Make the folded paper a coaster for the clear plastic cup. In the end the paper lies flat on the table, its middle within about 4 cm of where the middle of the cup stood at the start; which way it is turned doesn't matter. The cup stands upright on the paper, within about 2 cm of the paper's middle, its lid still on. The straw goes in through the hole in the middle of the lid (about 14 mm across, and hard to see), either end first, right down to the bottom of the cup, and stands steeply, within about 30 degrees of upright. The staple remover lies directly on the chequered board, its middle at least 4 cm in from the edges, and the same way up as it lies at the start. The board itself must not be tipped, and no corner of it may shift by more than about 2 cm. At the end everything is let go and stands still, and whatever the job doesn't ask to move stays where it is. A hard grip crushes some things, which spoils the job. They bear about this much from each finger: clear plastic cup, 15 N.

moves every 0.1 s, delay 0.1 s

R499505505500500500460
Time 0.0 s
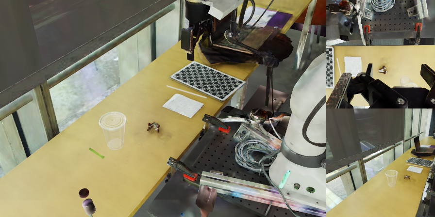C538 R526634482508600498445503417088e619546417

R499509510500500500460
R497523525500499500460
R495535539500498500460
R495550555499497500460
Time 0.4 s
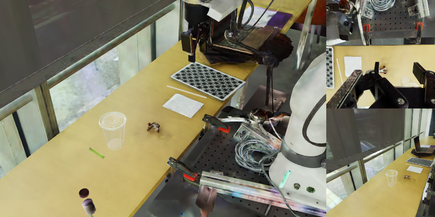C538 R525638486508600498445502417056e615545420

R494560565499497499465
R492565571499496498475
R491567573499496498485
R488565575499496498494
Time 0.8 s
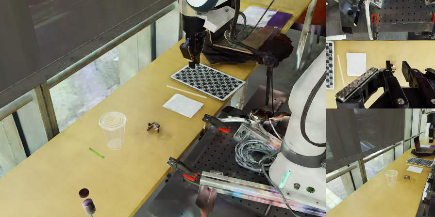C538 R524656503507600496446501416021e602543431

R487564576499496498500
R486564577499496498500
R485564576499496499500
R484565576499496499500
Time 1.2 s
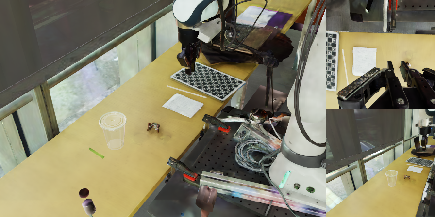C538 R523675523510599496449502414021e583546448

R484566576499496500500
R486566575499496500500
R488566575499496500500
R496565570499497500500
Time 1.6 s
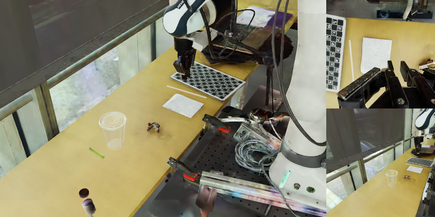C538 R521694542511599495452501412021e568557465

R502565566
R509563561
R514562557
R514557550
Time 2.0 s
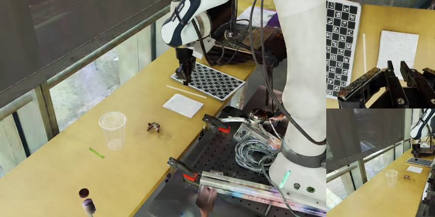C538 R526712558513599495453502412021e560571480

R514553546500499503500
R509544537500499503500
R505537531500499503500
R499525523500499503500
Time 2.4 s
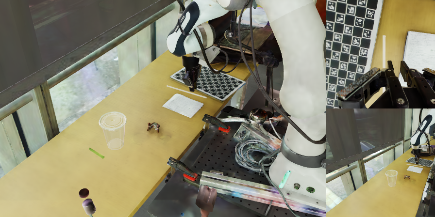C538 R533727568514599494453501412021e559582489

R496517517500499504500
R493508512501499504500
R492503509501499504500
R493501507501500503500
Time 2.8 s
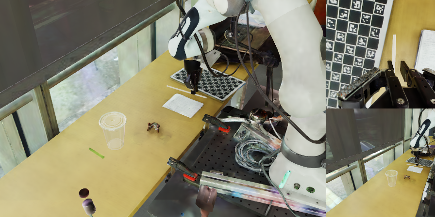C538 R534731571513599494453501412021e559587492

R493500506500500503500
R494500505
R494501505
R496501504
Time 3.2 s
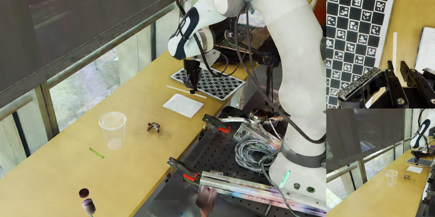C538 R533731572512599495453501412021e559587493

R498501503
hold
hold
hold
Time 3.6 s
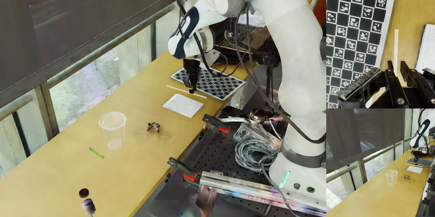C538 R533731573510599494453500412021e559588493

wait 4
R500502499
R499504499
R499506499
R499507499
R499507500
R499507501
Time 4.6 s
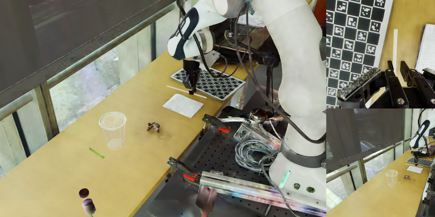C538 R532732572511599494453499412021e559589494

R499507502
R499507502
R499507502
R499507502
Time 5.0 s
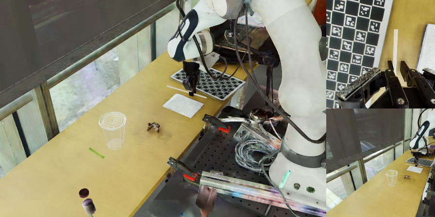C538 R532734572511599494453499411021e559590494

R499508502
R499510502
R500500500
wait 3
R500500500500500500479
R500500500500500500479
R500500500500500500482
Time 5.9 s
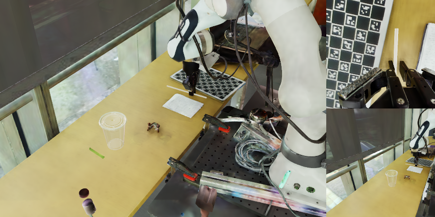C538 R532734572511599494453500411009e559590494

R500500499500500500492
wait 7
R501495500
R501490500
R496478495
R491466490500498499496
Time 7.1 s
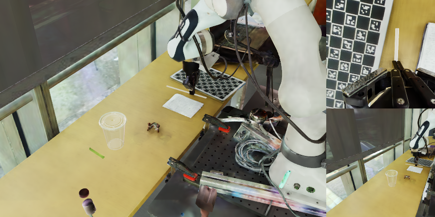C538 R532733573510599494453500411005e559589493

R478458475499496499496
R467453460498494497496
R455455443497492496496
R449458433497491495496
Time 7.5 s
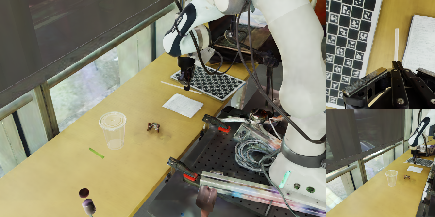C538 R521724567509599495458500409005e557583488

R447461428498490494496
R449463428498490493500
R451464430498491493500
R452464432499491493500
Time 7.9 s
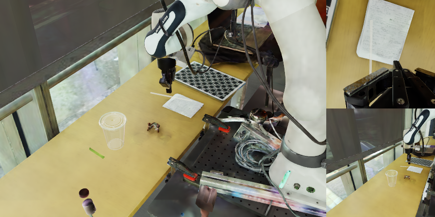C538 R501715547512599495469499405000e552576479

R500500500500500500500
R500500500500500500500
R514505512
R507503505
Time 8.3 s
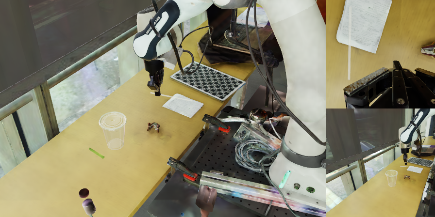C538 R496713542512599495471499404000e550574475

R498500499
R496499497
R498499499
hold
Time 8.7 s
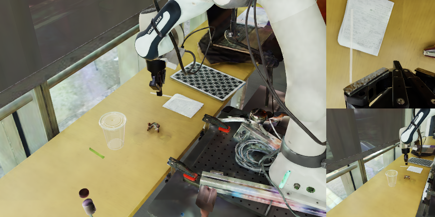C538 R496713541512599495472498404000e551574476

hold
hold
R504501504501500500521
R509502508501501500521
R521507517502502502518
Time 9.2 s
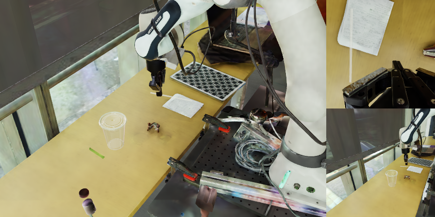C538 R496713542511599495471499404017e552574476

R533513525502503503509
R548520534502505505500
R556524540502506507500
R553527537502506507500
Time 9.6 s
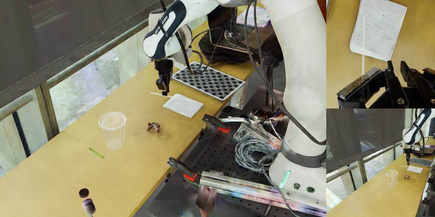C538 R507717551508600498468500405022e555575480

R546529532502505506500
R528528519501503505500
R513527509501502504500
R501521501500501503500
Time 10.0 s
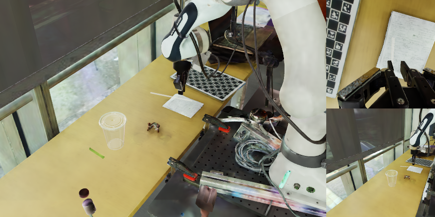C538 R520725561504600500464502407022e559578486

R496516498
R494509498
R495504500
R496502501
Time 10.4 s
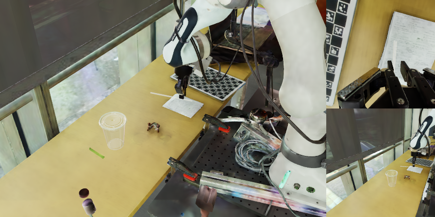C538 R520728560503600500464502407022e559580488

R497502502
R497502501
R497502501
R498502501
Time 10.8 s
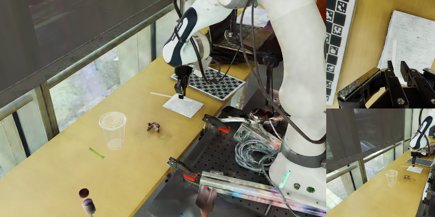C538 R520728560502600500463501407022e559580488

R499502501
hold
hold
hold
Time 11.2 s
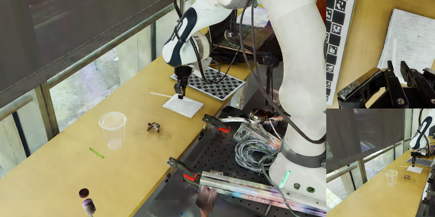C538 R519729560502600500463500407022e559581488

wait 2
R500502500
R501505501
R501505501
R500507501
R500508501
R500507501
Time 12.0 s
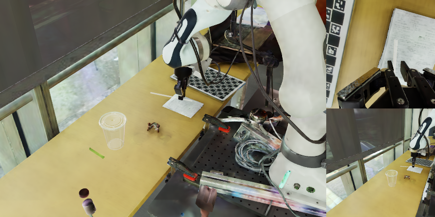C538 R519731560502600500463501407022e559582489

R500507501
R500505501
R500503501
hold
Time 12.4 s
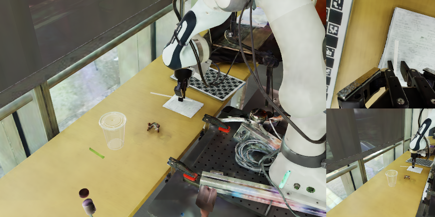C538 R519732560502600500463501407022e558583490

hold
hold
hold
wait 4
R500500500500500500479
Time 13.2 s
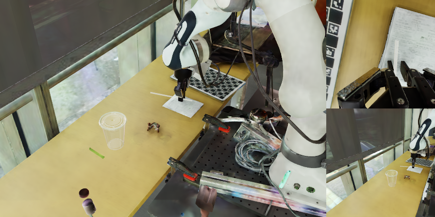C538 R519732561502600500463501407020e558583490

R500500500500500500479
R500500499500500500482
R500500499500500500492
hold
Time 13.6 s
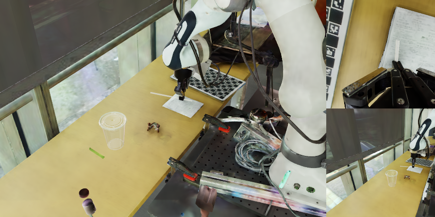C538 R519733561502600500463501407005e558583490

hold
hold
hold
hold
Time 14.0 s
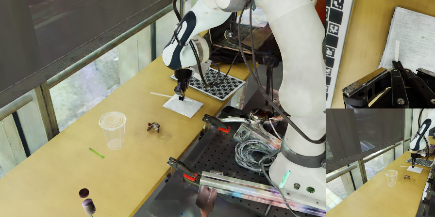C538 R519733561502600500463501407005e558584490

hold
hold
R500495499
R500490499
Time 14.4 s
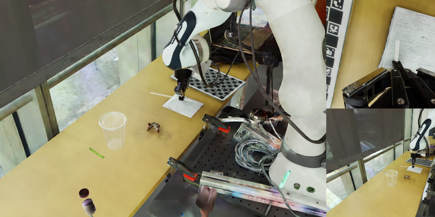C538 R519732561502600500463501407005e558583489

R496478495500499500496
R491466490499498499496
R479456476499496498496
R471451460498493496496
R460452443497491494496
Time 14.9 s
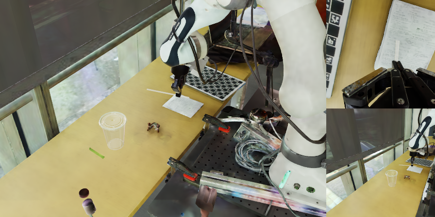C538 R512725559500600501467501406005e557579486

R455456433497490492496
R453459430498490491496
R454462430498490491496
R456463433499490491496
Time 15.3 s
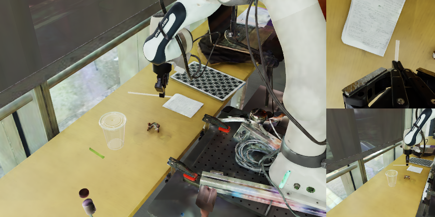C538 R493715540504600499479500402005e553573475

R458463436499490490496
R458463439500490490496
R456463441501491490496
R454463444501491490496
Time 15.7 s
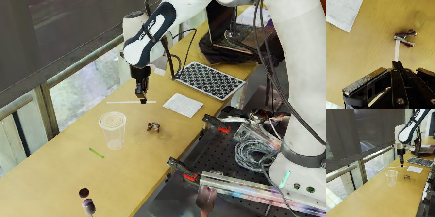C538 R476706519509600498492498400005e548569466

R452464445502491490496
R451464447502490490496
R450465449503490491496
R449467450503491491496
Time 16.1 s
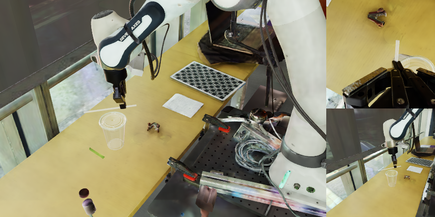C538 R457695496515599498506497400005e543569457

R447470451504491490496
R450475457504492490496
R453478463505493491496
R464485477505495492496
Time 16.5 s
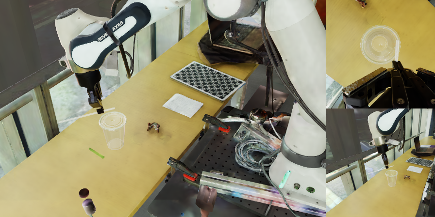C538 R443687480520598500516497401005e537573452

R475490488505497494496
R487494500505500495496
R496496507505502495496
R501496510505502495496
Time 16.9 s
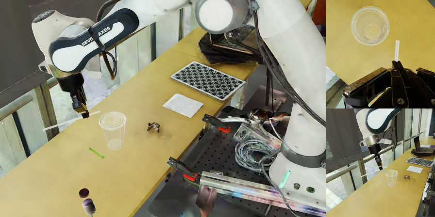C538 R436686475522598501521497402005e533578450

R503496510505502496496
R504495509505502496496
R505495508505503496496
R504496506504502497496
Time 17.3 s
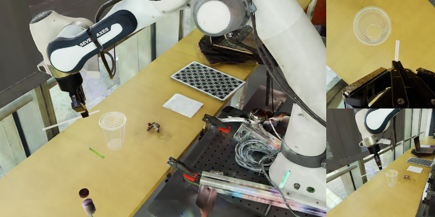C538 R436685477524597503520498402005e532579450

R502497504503502498496
hold
hold
hold
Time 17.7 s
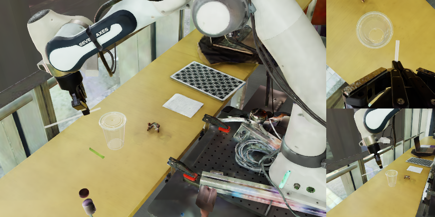C538 R437684477525597505518500402005e532580450

hold
hold
R501498501500498498496
R502496501500496497496
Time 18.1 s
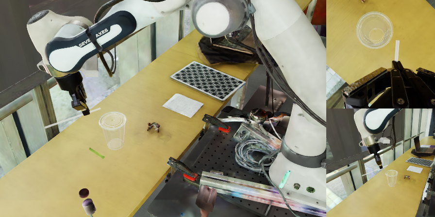C538 R437684478526596505518501402005e531580450

R504491503501491492496
R505488505502487487496
R506483507504482482496
R505481509506479480496
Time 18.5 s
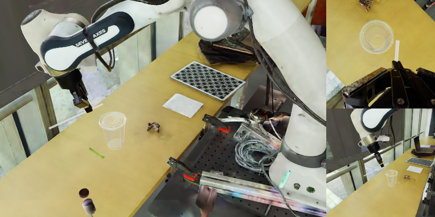C538 R440680479537592511527501404005e529584448

R504480510508477478496
R503480510509476478496
R503481510510476478496
R503481511510476478496
